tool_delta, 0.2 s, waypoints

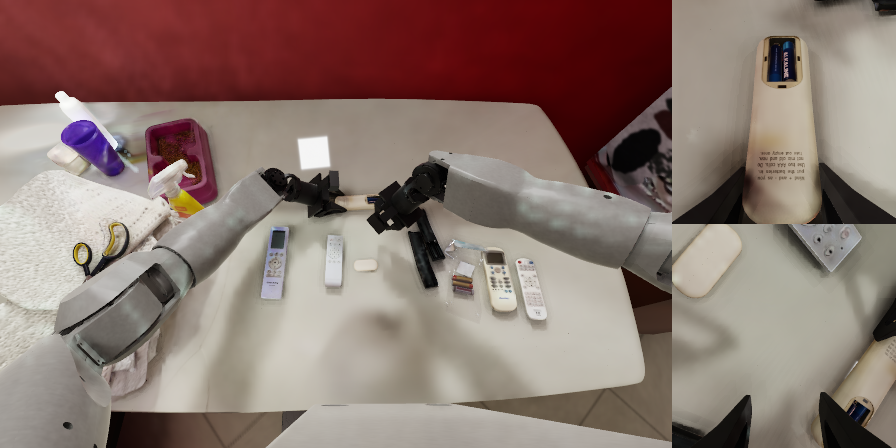R 117 744 367, -36 93 -3, -63 -22 74, 41. L 13 798 449, 82 57 7, 5 5 -100, 44. Base. Head 0 64. Camera 811, 0 90 43, 100 0 0

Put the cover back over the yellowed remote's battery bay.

R514493501500500515501 L500500500500500500456 B500500500 E500500
